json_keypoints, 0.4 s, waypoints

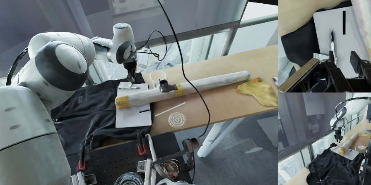R 696 -140 113, -4 1 -100, -95 30 4, 35. Camera 44 -160 829, 61 0 -79, -16 -98 -12
{"arm": {"points": [700.4, -141.0, 232.7, 722.2, -148.4, 111.8, 670.1, -132.2, 113.8]}}

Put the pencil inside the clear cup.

{"arm": {"points": [707.7, -150.1, 200.8, 733.0, -157.7, 80.6, 680.5, -142.5, 81.0]}}
